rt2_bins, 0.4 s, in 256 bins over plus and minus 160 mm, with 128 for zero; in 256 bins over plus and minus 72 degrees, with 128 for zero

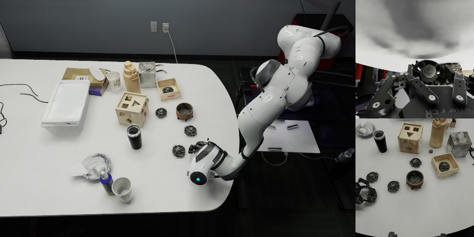R 426 244 29, -13 -83 -55, 99 -16 1, 69. Camera 533 977 1140, 3 -64 -77, -100 -4 0

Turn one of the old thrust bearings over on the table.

0 128 128 122 128 128 128 0
